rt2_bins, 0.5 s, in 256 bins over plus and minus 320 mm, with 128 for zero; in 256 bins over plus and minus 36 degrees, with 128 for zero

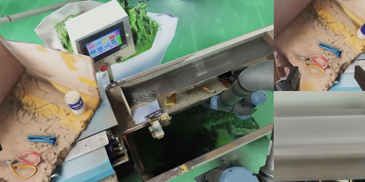R 555 -722 33, 93 -3 -37, -3 -100 2, 44. L 377 382 473, 48 -3 -88, -2 -100 2, 88. Camera 87 31 1062, 44 -19 -88, -39 -92 0

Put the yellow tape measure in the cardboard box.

0 122 140 131 129 125 128 245 128 128 128 128 128 128 0
